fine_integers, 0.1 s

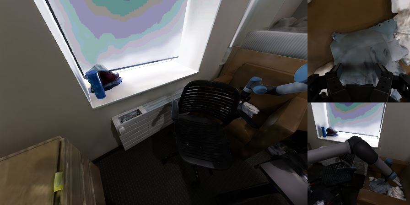R 773 -268 -225, 0 0 -100, -54 -84 0, 65. Camera 123 873 487, 74 -15 -66, -19 -98 2
77306,-26833,-22479,-30113,8913,18,6483

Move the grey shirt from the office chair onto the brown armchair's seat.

77394,-26848,-22194,-30112,8913,-32,6498
